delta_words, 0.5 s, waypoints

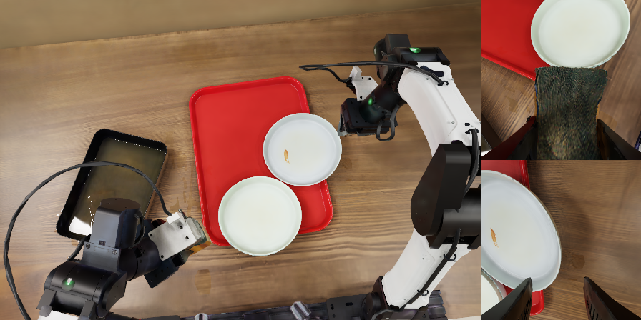R 233 759 333, -22 97 -5, 97 23 12, 45. L -122 715 85, 47 83 31, 55 0 -84, 45. Camera 861, -1 94 33, 100 1 0

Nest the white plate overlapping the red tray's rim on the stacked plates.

R left 6 down 52 tipaway 2 open 1 L right 0 tipaway 0 close 3
